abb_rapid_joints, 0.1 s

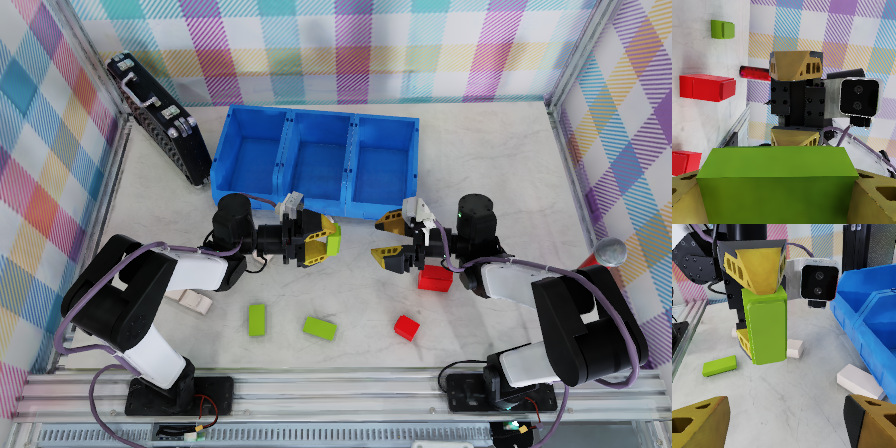R joints 15 81 24 39 -64 -9, 254 -80 161, 16 98 -14, 98 -18 -12, 60. L joints -26 94 31 52 61 -87, 254 15 162, 4 -99 -10, 12 -9 99, 63. Camera -165 -12 950, 50 1 -87, -1 -100 -2
T_ROB_R: MoveAbsJ [15.1,81.1,24.1,39.4,-64.4,-9.0], vmax, fine, tool0;
T_ROB_R: g_MoveTo 60.0;
T_ROB_L: MoveAbsJ [-26.3,94.0,31.1,52.5,61.0,-86.9], vmax, fine, tool0;
T_ROB_L: g_MoveTo 62.7;

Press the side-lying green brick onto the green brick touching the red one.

T_ROB_R: MoveAbsJ [18.0,87.7,26.2,59.8,-70.3,-1.1], vmax, fine, tool0;
T_ROB_R: g_MoveTo 59.6;
T_ROB_L: MoveAbsJ [-26.9,94.1,31.7,63.0,62.3,-90.3], vmax, fine, tool0;
T_ROB_L: g_MoveTo 21.8;
